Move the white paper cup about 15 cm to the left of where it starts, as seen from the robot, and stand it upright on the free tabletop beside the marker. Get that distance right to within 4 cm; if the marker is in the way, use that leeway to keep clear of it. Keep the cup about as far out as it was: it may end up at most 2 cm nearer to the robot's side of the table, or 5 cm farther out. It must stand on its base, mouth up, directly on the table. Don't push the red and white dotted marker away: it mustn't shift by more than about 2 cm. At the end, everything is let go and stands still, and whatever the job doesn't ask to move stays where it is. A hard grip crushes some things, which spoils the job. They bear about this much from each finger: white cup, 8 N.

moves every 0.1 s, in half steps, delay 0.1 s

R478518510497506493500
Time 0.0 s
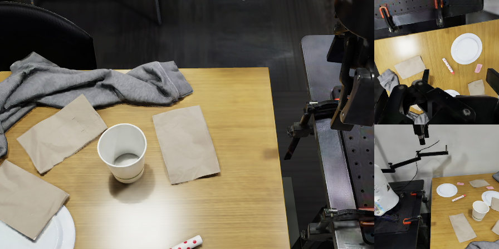C560 R542616325497600492490492401089e661541350

R458536519493512489500
R437552527492518483500
R424562533489522479500
R416562533488522477500
R431542521490518482500
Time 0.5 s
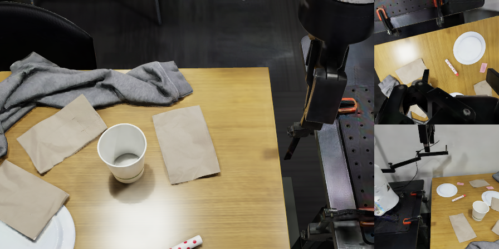C560 R535625329504599488480489403089e650534348

R429540520490516482500
R426540521489518484500
R419546526487520483500
R434536521489516487500
R430542523490516485500
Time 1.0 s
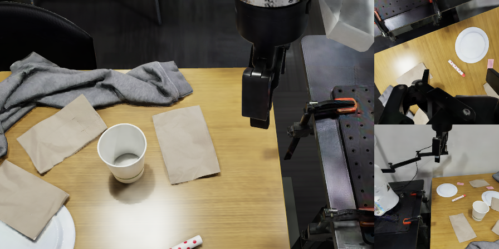C560 R525634334513597481467486406089e629525347

R427546524489516484500
R420552528488518481500
R432540524489514487500
R429544525490514485500
R426548525490516485500
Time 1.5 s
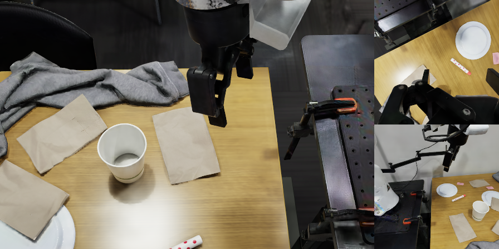C560 R515642338521594475457486411089e608523348

R420552528489518484500
R434542523489514487500
R433546525488514486500
R433546525487514483500
R427550528486518480500
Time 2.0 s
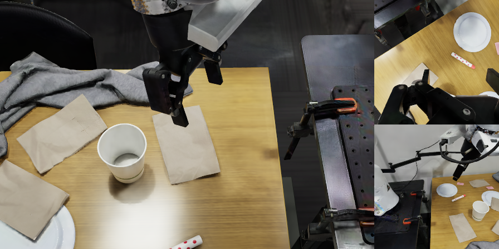C560 R505652342526591468446486417089e588527349

R439538524489512484500
R438544525489514484500
R434546523487516483500
R428552526485518482500
R442538523489514484500
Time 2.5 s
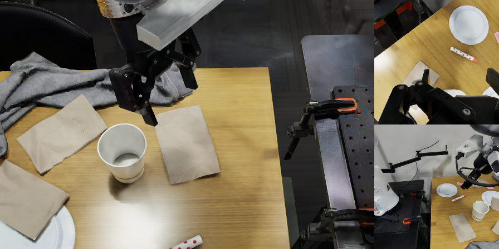C560 R495661347531586459436487424089e571534352

R439544524489516484500
R434548523490518482500
R428552526489520479500
R442540523492516483500
R439546524490518482500
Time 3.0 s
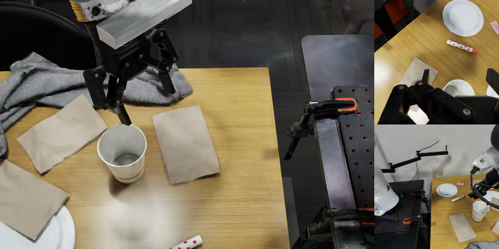C560 R485671352534581452429489431088e556545356

R436550524488520481500
R430556527487522478500
R442544523492518483500
R442550523490518482500
R441548520490518482500
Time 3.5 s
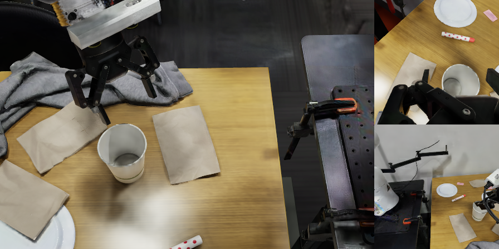C560 R477682356536574444421493439088e545560361

R439546519490518482500
R442544519489516484500
R456530511491512488500
R462524509493512489500
R465516507495510490500
